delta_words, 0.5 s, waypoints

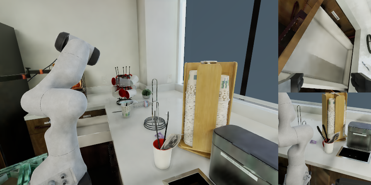R -547 442 973, 37 78 51, 58 -62 53, 72. Camera 506, -1 26 97, 100 4 0

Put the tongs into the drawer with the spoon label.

R right 11 up 6 near 3 tipnear 1 tipleft 1 open 2
